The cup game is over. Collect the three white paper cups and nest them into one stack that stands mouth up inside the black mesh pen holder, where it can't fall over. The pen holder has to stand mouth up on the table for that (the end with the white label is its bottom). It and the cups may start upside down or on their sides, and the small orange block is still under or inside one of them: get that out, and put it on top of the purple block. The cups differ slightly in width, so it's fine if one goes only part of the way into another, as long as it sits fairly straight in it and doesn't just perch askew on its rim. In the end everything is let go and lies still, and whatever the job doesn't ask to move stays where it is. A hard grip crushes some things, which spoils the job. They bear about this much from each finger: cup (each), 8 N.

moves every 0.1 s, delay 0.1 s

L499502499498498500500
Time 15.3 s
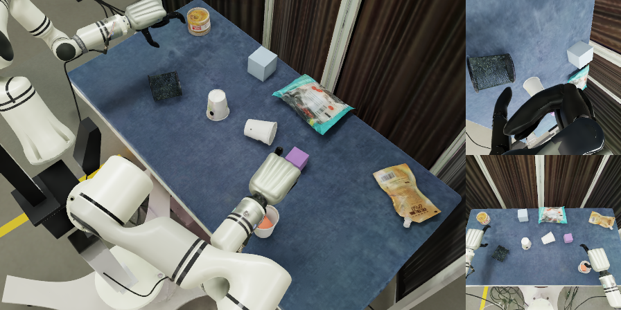C558 R518719373480578560546454576096e503654283 L448719493559580485577451540096e360651459

L498503499495495499500
L494508496487488497500
L490513494481482496500
L488517491475476495500
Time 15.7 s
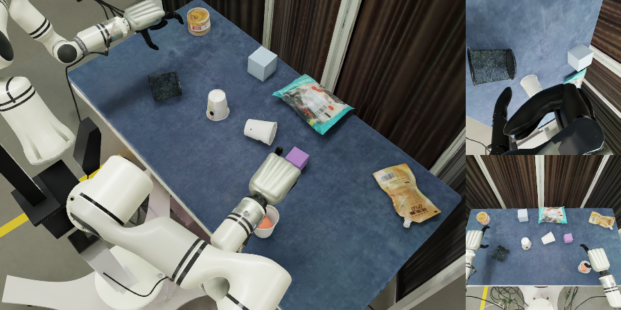C558 R518719373480578560546454576096e503654283 L447722493562576483570455555096e360652459

L487518490472473494500
L487519489470472494500
L486519490470472494500
L488517490471472494500
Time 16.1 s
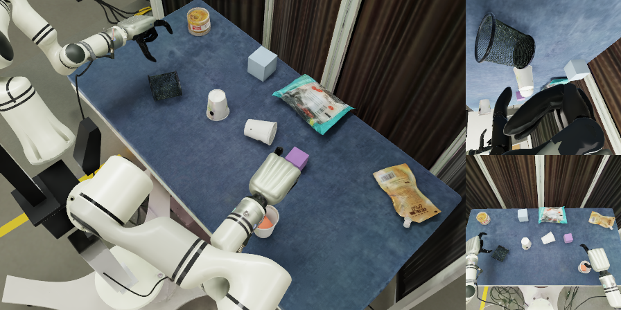C558 R518719373480578560546454576096e503654283 L441729489575564482538480590096e360656459

L488518490472472494500
L489517489472473494500
L488518490471473494500
L489516492474475494500
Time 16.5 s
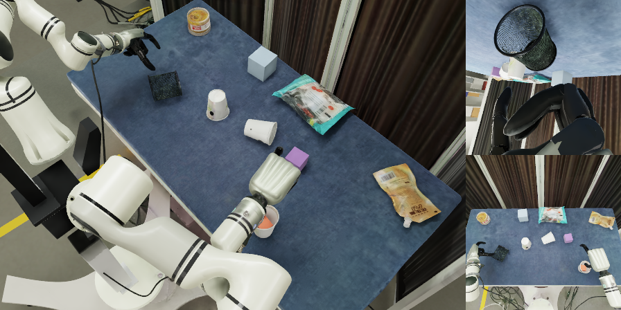C558 R518719373480578560546454576096e503654283 L435737485585551491499520598096e362657459

L490514494477477495500
L494514493483484497500
L497514493490490498500
L500512493495495499500
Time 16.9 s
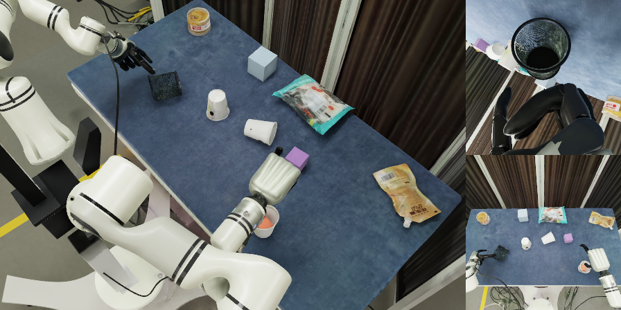C558 R518719373480578560546454576096e503654283 L431743482589545502475547584096e362657459

L500509495
L500504498
hold
hold
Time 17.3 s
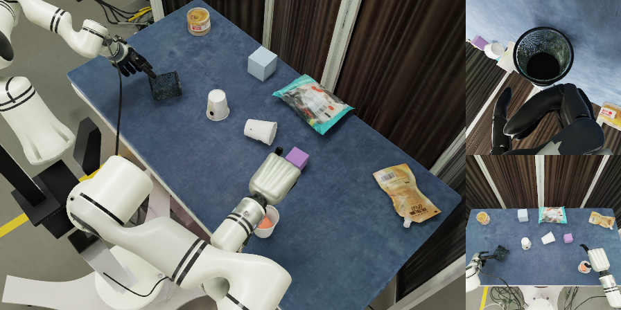C558 R518719373480578560546454576096e503654283 L431746481589545503472550582096e363659458

hold
L501504498
L502507497
L503514493
L504519490
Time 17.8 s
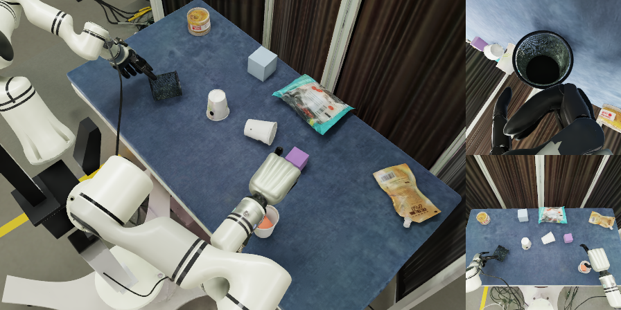C558 R518719373480578560546454576096e503654283 L432748480589545503472550582096e363662458

L504522487
L504522487
L503516490
L502510493
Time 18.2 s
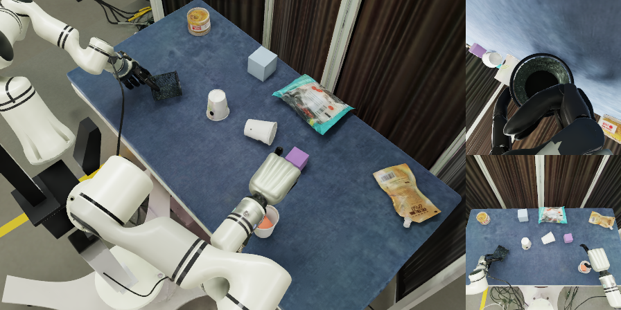C558 R518719373480578560546454576096e503654283 L433756475589545503472550582096e366668456

L501504498501501500479
L500502499500501500479
L499500499500500500494
L498500500500500500494
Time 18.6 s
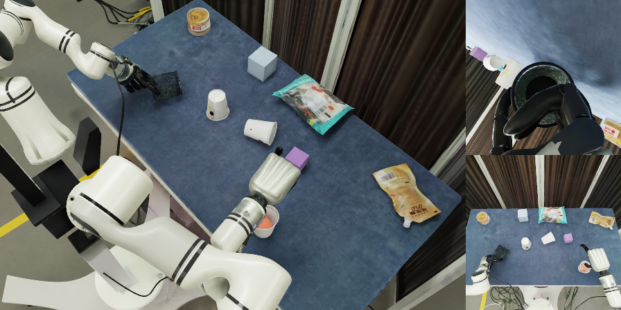C558 R518719373480578560546454576096e503654283 L433758474589545503473550582086e366670456

L499500500500500500494
L499500500500500500504
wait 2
R502504497497497501491 L500495500
R504509494495494502491 L500489500
